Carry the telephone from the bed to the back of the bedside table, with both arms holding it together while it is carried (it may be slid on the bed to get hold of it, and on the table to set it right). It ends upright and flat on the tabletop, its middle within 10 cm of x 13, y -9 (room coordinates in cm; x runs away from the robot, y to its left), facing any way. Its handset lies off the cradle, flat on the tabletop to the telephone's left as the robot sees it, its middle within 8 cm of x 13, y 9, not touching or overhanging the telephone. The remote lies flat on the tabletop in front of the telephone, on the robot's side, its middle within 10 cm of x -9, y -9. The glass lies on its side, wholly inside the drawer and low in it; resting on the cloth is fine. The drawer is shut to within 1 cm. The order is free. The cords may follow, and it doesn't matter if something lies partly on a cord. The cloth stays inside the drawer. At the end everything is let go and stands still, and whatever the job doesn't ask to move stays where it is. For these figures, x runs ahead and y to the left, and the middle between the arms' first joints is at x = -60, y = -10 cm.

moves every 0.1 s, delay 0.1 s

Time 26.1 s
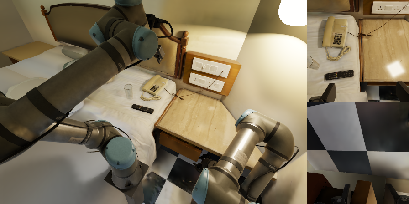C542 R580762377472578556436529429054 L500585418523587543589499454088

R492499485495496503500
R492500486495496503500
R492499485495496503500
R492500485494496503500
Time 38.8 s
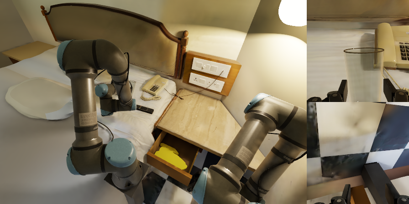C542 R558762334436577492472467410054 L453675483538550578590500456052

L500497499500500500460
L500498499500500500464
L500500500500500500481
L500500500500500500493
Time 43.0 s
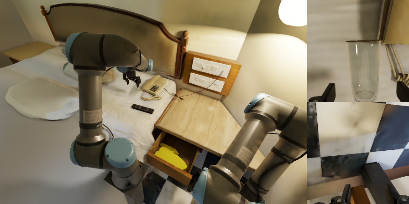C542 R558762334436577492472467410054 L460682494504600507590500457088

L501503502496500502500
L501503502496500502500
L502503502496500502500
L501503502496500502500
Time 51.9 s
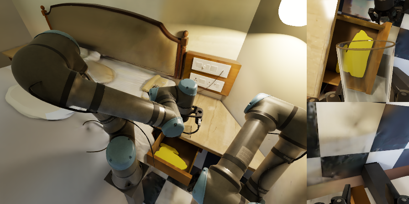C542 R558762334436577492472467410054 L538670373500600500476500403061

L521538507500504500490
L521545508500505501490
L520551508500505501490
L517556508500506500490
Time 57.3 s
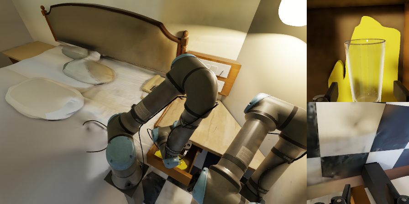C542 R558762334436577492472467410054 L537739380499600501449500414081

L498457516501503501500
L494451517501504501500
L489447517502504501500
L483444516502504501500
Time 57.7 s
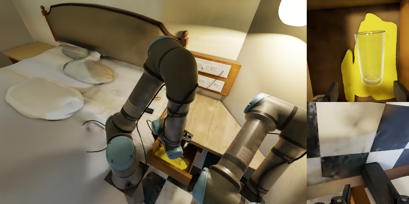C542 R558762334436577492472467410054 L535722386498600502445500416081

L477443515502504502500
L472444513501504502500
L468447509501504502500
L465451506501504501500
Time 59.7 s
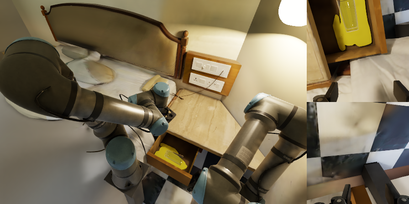C542 R558762335436577492472468410054 L506682391493600506436500423081

R507500511503502498500
R506500511503502498500
R506500512503502498500
R508499516504503498500
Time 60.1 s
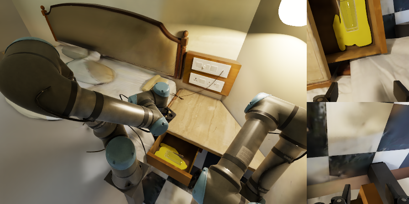C542 R560762339438578497469472409054 L506682391493600506436500423081

R509500516505503498500
R509500517505503498500
R509500516505503497500
R508500516505504497500
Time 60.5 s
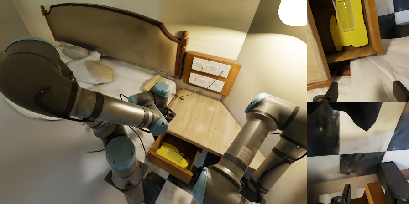C542 R563762344440580503465478409054 L506682391493600506436500423081

R508500517505504497500
R507500515505504498500
R508500515505504498500
R508500516506504497500
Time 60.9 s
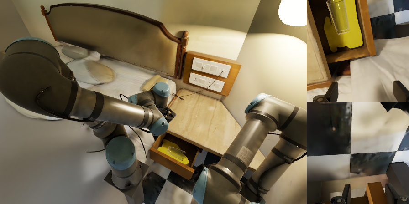C542 R566762351444582512459485410054 L506682391493600506436500423081

R507500516505504497500
R507500516506504497500
R508500515506505497500
R508500515506505497500
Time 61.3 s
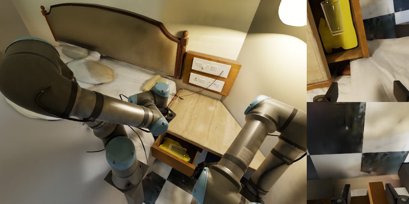C542 R569762356448583521454494411054 L506682391493600506436500423081

R508500515505504497500
R507500516505504497500
R508500516506504497500
R507500516506504497500
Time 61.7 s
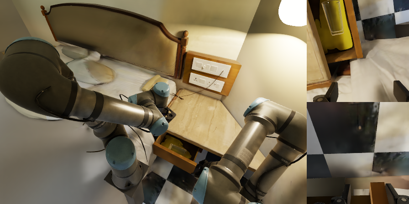C542 R572762362453583529449501414054 L506682391493600506436500423081

R508500515506504497500
R508500515505504497500
R508500515506505498500
R508500516506505497500
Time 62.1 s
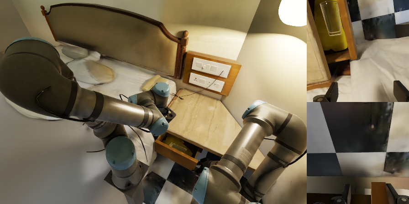C542 R574762366457583536446508416054 L506682391493600506436500423081

R507500515506504497500
R508500516505504497500
R508500516506504497500
R507500516506505497500
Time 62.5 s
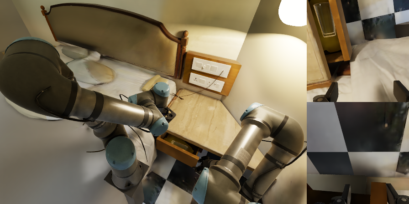C542 R577762372462581544442516420054 L506682391493600506436500423081

R507500515506504497500
R507500515505504497500
R507499514505504497500
R507499514505504497500
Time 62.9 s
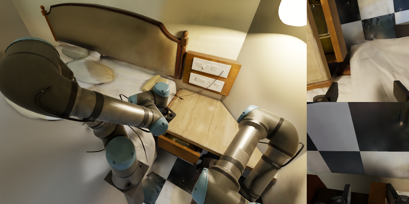C542 R580762377468579552438524425054 L506682391493600506436500423081

R507500514506504497500
R505500510504503498500
R504500510504503499500
R506500511504503498500
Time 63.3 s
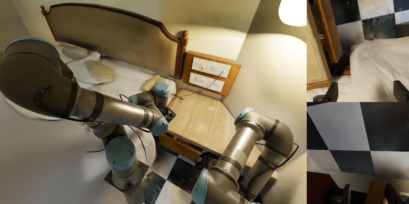C542 R582762382473577558436530430054 L506682391493600506436500423081

R507500513505503497500
R505500510504503498500
R505500507503502499500
R505500504502502499500
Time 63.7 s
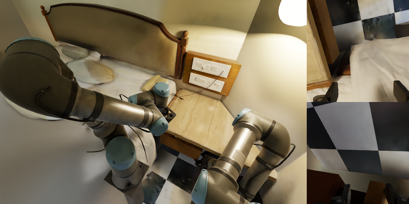C542 R584762386477574563434536434054 L506682391493600506436500423081

R506500500501501498500
R508500497
R508500494500501498500
R507500492
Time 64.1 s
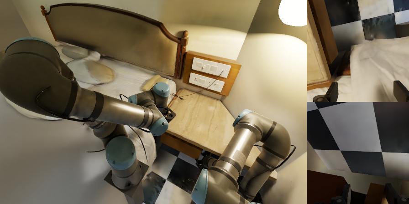C542 R586762385479574564434537435054 L506682391493600506436500423081

R503500489499500498500
R501500488498499499500
R496500487496498500500
R494500486495497501500
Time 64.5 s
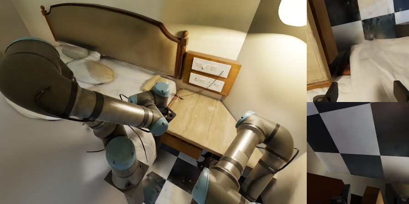C542 R587762381480576562434537434054 L506682391493600506436500423081

R495499490497497501500
R494499490497497501500
R493499490496497501500
R491499488495497501500
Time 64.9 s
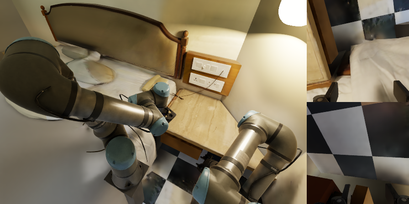C542 R585762377477578558436533430054 L506682391493600506436500423081

R492498489495497502500
R491497488494496503500
R491496488494496503500
R492495488494496502500
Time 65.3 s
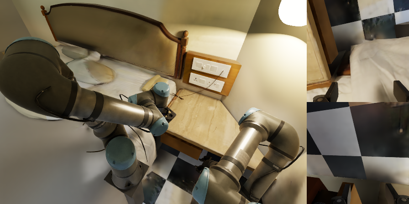C542 R581761373472581551439526425054 L506682391493600506436500423081

R491494489495496503500
R491493489495496503500
R491492490495497503500
R492491490495497503500
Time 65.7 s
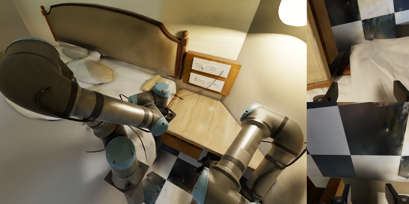C542 R578759368467584543442518421054 L506682391493600506436500423081

R492491492495497502500
R493489493496497502500
R494487494497497501500
R495486494497498502500
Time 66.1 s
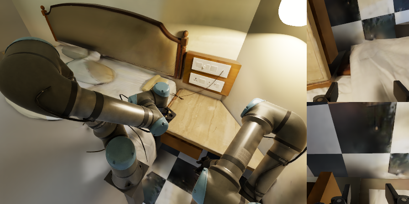C542 R575755365462585536445511417054 L506682391493600506436500423081

R495487495498498502500
R495486495498498502500
R494485495498498501500
R496484496498499501489
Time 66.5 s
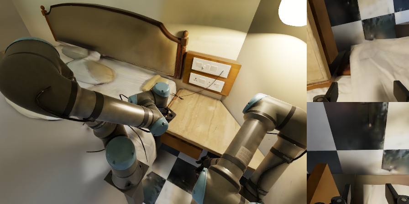C542 R573750363459585533447507416054 L506682391493600506436500423081

R496484497498499501489
R497484498498499501490
R497486498
R498486498499499501491
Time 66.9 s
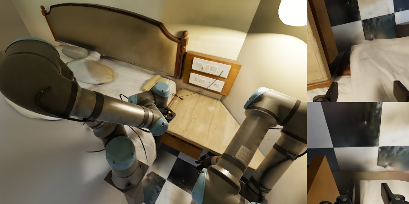C542 R571745362458586530448504415042 L506682391493600506436500423081

R499485498499499501491
R500483500500499501491
R499483499
R499486499500499501500
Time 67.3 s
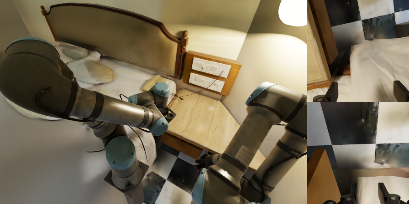C542 R571739361457585529449503414033 L506682391493600506436500423081

R499486500499499501491
R500485500499499501491
R499483500500500500492
R500483499
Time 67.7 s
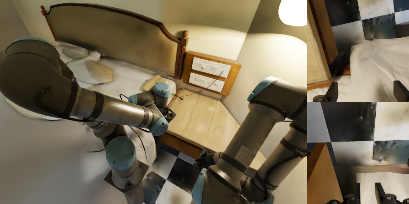C542 R570734361455585528449502414025 L506682391493600506436500423081

R500484500500500500500
R500484500499499501491
R499484500499499501491
R499483499500499501491
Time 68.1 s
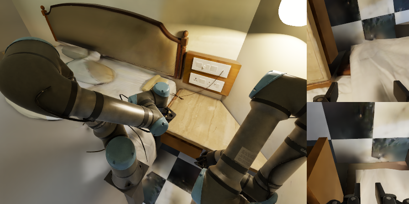C542 R570729361455585527450501414021 L506682391493600506436500423081

R499483499
R499484500
R499484500499500501491
R499484499499500501491
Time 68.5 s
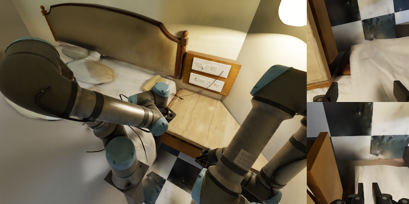C542 R570723360454585527450500413016 L506682391493600506436500423081

R500483500499500501492
R500483500
R500484500
R499484499500499500492
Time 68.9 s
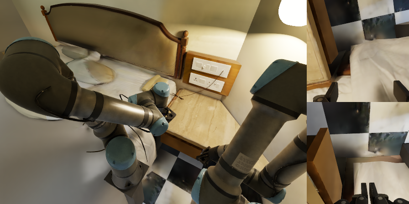C542 R569717360453584525450498413007 L506682391493600506436500423081

R499484499500499501492
R499483500500499501493
R500483500
R500488500
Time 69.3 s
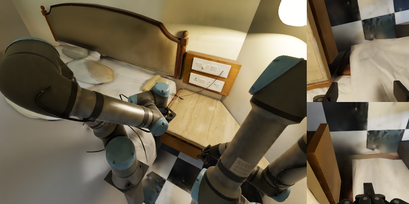C542 R569711359452584525451498413000 L506682391493600506436500423081

R500488500500499500500
R499487500
R500487501
R500493500
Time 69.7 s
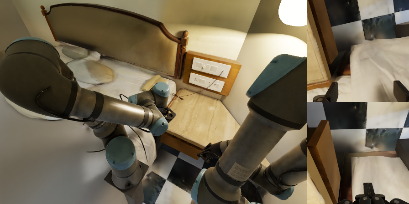C542 R568706359451584524452497412000 L506682391493600506436500423081

hold
hold
hold
hold
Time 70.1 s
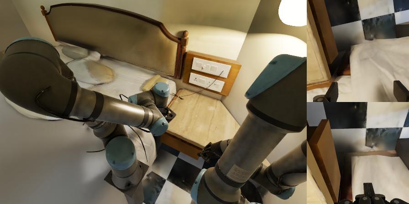C542 R568705359451584524452497412000 L506682391493600506436500423081

L500499503
L501498514499497500500
L501495530498494499500
L498495547498491498500
L492497560498490498500
L483502572498488498500
